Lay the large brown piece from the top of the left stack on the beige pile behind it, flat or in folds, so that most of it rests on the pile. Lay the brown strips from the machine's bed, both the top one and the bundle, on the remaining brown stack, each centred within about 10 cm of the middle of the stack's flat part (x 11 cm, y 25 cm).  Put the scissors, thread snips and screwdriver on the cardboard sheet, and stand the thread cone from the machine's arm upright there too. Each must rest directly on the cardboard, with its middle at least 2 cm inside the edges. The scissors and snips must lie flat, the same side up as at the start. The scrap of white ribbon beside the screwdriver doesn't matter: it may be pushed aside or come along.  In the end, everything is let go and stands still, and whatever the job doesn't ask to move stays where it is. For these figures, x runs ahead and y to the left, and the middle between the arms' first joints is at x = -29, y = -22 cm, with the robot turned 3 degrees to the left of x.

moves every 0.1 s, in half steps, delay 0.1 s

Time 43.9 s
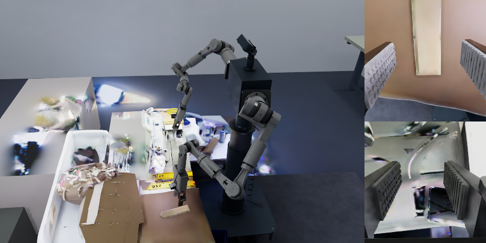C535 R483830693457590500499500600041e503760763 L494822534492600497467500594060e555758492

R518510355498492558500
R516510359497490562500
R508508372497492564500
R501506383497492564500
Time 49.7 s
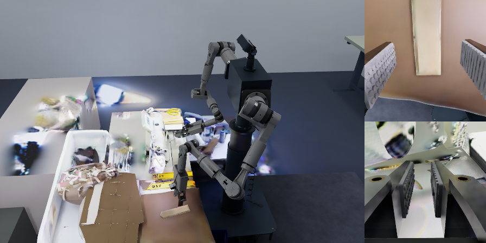C535 R487831695413547516519500598016e538785750 L494822534492600497467500594060e555758492

R461510558500512500500
R464508536502508500500
R471506523
R485502510
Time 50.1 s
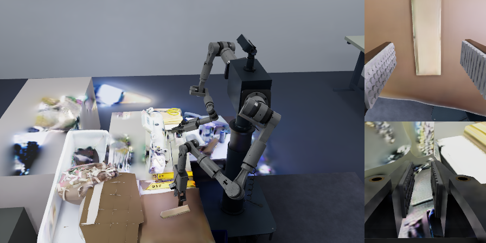C535 R480833704415547522525500597016e536784755 L494822534492600497467500594060e555758492

R496500504
hold
hold
R492506501500498502484
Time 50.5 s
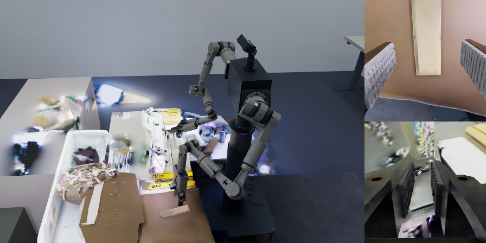C535 R480833704415547522525500597016e535784757 L494822534492600497467500594060e555758492

R481510504500496504484
R469518509501492506492
R459524510501488508500
R465518510501490506500
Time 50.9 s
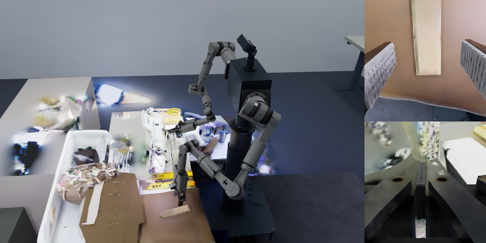C535 R475836705412545518520501598000e534783759 L494822534492600497467500594060e555758492

R473512509502496502500
R475508505
R475506503
R482504500
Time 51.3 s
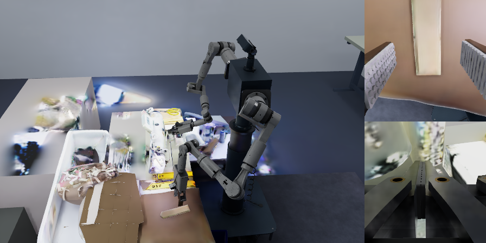C535 R468839706411543515517501599000e531781761 L494822534492600497467500594060e555758492

R486504496
R492506495
R496508496
R498508496
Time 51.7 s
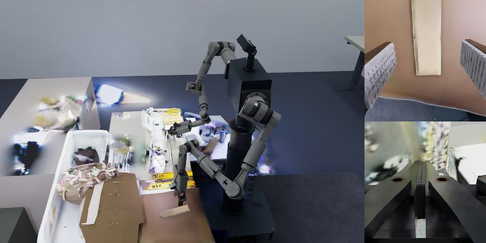C535 R467840705411543515517500599000e530781761 L494822534492600497467500594060e555758492

R500506496
R508504497500500498500
R517502496500500496500
R525500493499498492500
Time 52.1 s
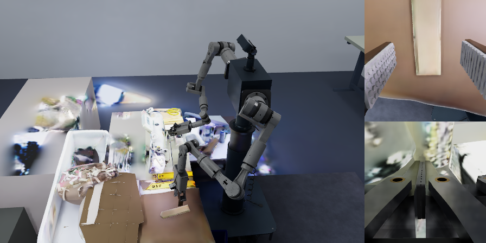C535 R467840705411543516517500599000e531781760 L494822534492600497467500594060e555758492

R529502491497498490500
R533502490498498484500
R538502486498496480500
R530500487496496483500
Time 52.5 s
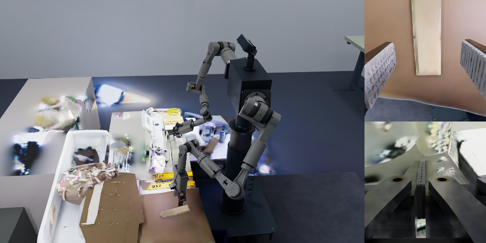C535 R474840703416553513515500599000e531781761 L494822534492600497467500594060e555758492

R523498490497496488500
R511482495499498492500
R498464498
R494474499
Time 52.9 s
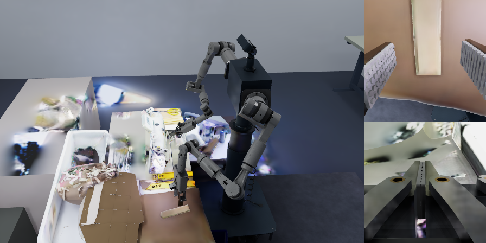C535 R478837701420559511514500599000e530781762 L494822534492600497467500594060e555758492

R498494500
hold
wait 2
R500498500500494500531
R502498498500486500531
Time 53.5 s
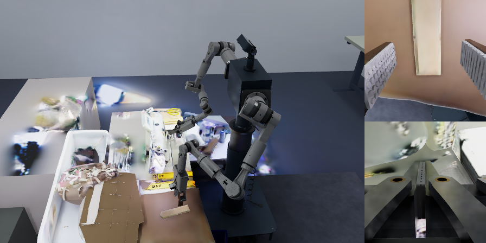C535 R477836701420559510512500599004e527779765 L494822534492600497467500594060e555758492

R504498500502472496527
R506496501505460494508
R504492504505446494500
R506492503505436492500e414396601
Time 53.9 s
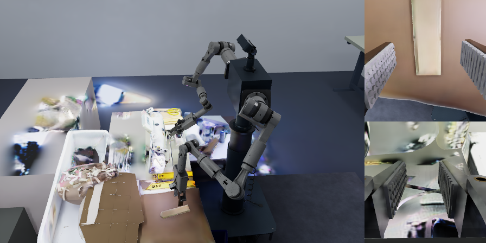C535 R479836700422562491488499599031e521772775 L494822534492600497467500594060e555758492

R505490511507436495500e409376593
R503488508505436494500
R503490508505436492500
R499490510507436495500
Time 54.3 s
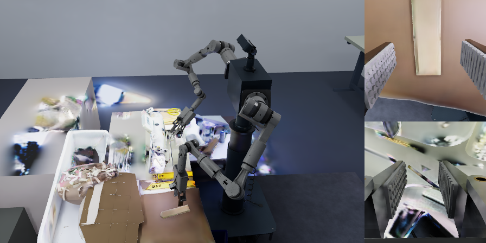C535 R482834699443568453437500577031e504745794 L494822534492600497467500594060e555758492

R499490510506444497500
R495492511504454498500
R495494506502470498500
R493496505502484498500
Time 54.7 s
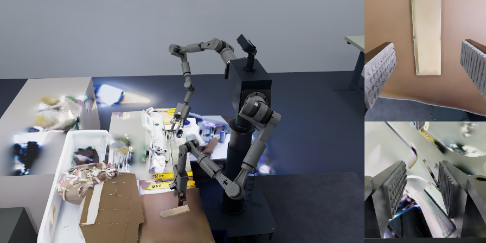C535 R483833700464570439414501551031e496725800 L494822534492600497467500594060e555758492

R498498502502492500500
hold
hold
hold
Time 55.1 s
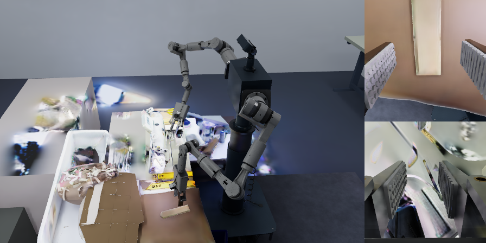C535 R483833700466571438412500548031e495722799 L494822534492600497467500594060e555758492

hold
R493508491500500500491
R488516485500502500491
R483524474500502500494
R481532468
R485526474
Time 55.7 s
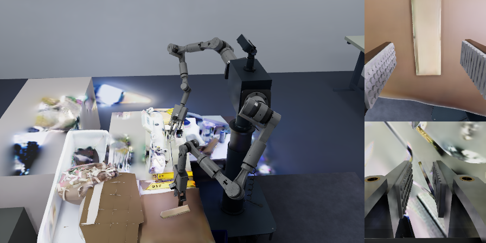C535 R479838696465571439413500549020e494725796 L494822534492600497467500594060e555758492

R492520481
R495512489
R498506496
R500502500
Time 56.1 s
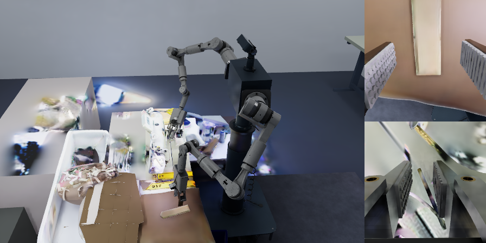C535 R478841693466571439413500549020e493728793 L494822534492600497467500594060e555758492

R500502500
hold
hold
hold
hold
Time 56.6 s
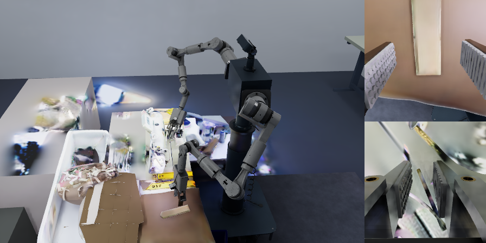C535 R478841693465571439413500549021e493728793 L494822534492600497467500594060e555758492

R502502500500500500495
R502502498500500500495
R504500498500500500495
R504500498500502498495
R502498500500500500495
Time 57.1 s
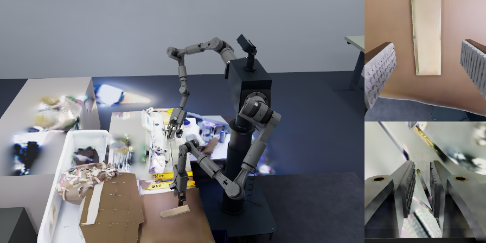C535 R477841693465571439413499549014e493729793 L494822534492600497467500594060e555758492

R500500500500500500495
hold
hold
hold
